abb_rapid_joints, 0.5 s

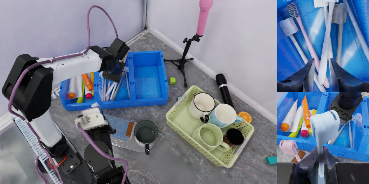R joints 74 112 74 34 13 -4, 200 246 208, 48 87 -8, 87 -48 6, 7. L joints 9 103 70 -36 -14 -14, 366 396 59, 31 30 -90, 45 -88 -14, 22. Camera 145 -3 767, 32 33 -89, 73 -69 0
T_ROB_R: MoveAbsJ [73.6,112.0,74.1,33.6,13.4,-3.8], vmax, fine, tool0;
T_ROB_R: g_MoveTo 6.6;
T_ROB_L: MoveAbsJ [8.7,103.3,70.3,-35.8,-14.4,-13.7], vmax, fine, tool0;
T_ROB_L: g_MoveTo 22.0;

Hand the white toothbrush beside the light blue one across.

T_ROB_R: g_MoveTo 0.0;
T_ROB_L: MoveAbsJ [9.3,104.8,69.9,-34.5,-14.4,-14.7], vmax, fine, tool0;
T_ROB_L: g_MoveTo 22.7;
